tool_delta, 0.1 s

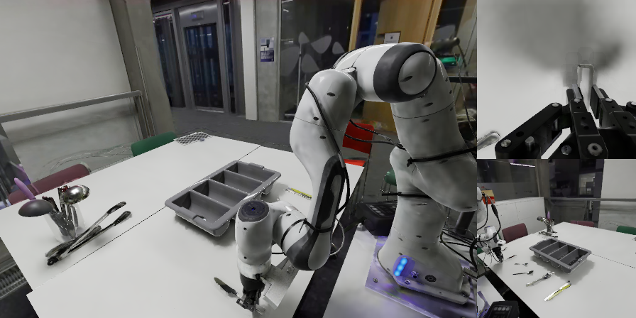R 8 661 430, -3 100 2, -60 0 -80, 15. Camera 689, -2 42 91, 100 6 0

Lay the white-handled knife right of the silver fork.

R494508510499499501485
